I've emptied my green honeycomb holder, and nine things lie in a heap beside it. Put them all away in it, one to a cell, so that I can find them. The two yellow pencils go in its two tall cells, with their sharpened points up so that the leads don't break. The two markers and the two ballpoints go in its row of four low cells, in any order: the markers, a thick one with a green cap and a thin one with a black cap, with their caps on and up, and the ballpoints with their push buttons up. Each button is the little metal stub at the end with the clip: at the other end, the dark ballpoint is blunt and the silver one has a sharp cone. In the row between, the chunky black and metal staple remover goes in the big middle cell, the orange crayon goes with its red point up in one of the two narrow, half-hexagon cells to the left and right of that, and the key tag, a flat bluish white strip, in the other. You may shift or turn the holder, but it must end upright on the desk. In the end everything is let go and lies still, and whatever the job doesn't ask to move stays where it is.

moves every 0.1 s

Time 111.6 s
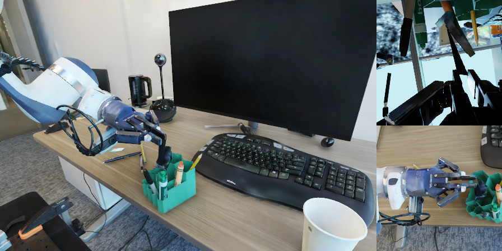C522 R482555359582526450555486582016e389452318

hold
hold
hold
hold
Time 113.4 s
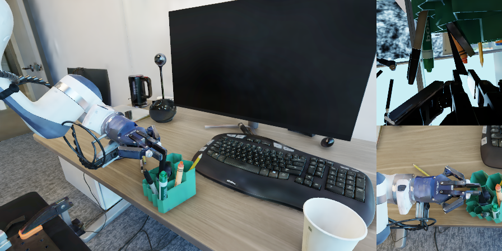C522 R482566359582525448556489582016e386461324

R503517504
R503516504
R503516504
R503513503
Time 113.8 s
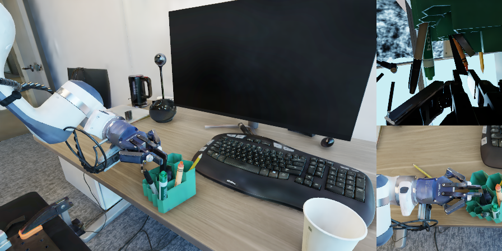C522 R482569359582524448556488582016e384464325

R503513503e492510503
R503514503503499501490e490511503
R503512503
R502510502
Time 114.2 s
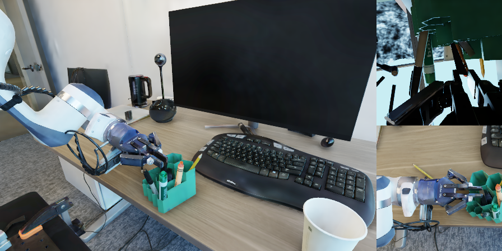C522 R482572359582525448556487582016e382467326

R501508501
R502506501
R502505501e495502500
R503505501502499502514e496502500
